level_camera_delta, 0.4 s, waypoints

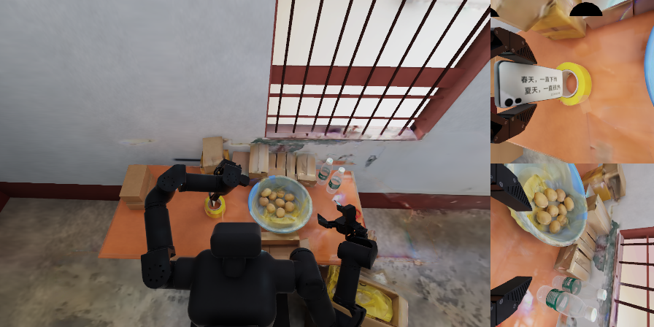R 396 1213 561, -34 58 74, 92 3 40, 108. L -173 1202 658, -46 89 5, -13 -2 -99, 73. Camera 1388, -1 82 57, 100 1 0

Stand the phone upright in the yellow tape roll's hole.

L501508499501501502459
